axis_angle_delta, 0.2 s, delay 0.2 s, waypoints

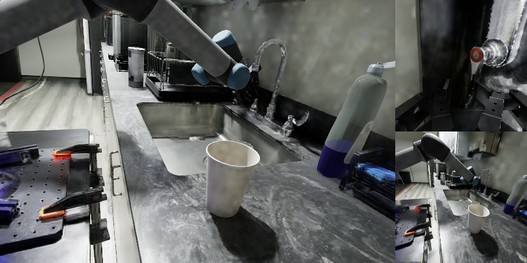R 928 253 63, 68 7 -73, -72 -8 -69, 34. Camera 297 -518 274, 42 82 -39, 91 -41 12

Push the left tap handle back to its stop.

position: -0.5 0.2 0.0; rotation: 0.39 -0.81 0.43 0.3; gripper: 4.4
